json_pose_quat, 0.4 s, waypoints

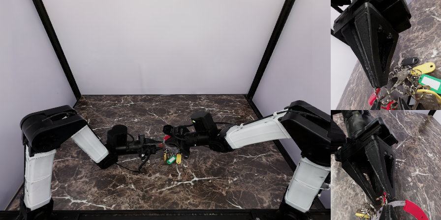R 271 -12 95, 25 84 -48, 96 -16 22, 2. L 274 22 73, 23 -96 -18, -70 -3 -71, 19. Camera -171 2 656, 76 0 -65, -1 -100 0
{"right": {"position": [0.271, -0.012, 0.095], "rotation": [0.250, -0.619, -0.598, -0.443], "gripper": 0.002}, "left": {"position": [0.274, 0.022, 0.073], "rotation": [0.168, 0.369, -0.674, 0.618], "gripper": 0.019}}

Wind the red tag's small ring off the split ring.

{"right": {"position": [0.272, -0.013, 0.094], "rotation": [0.249, -0.619, -0.597, -0.446], "gripper": 0.000}, "left": {"position": [0.273, 0.024, 0.072], "rotation": [0.275, 0.480, -0.602, 0.576], "gripper": 0.018}}
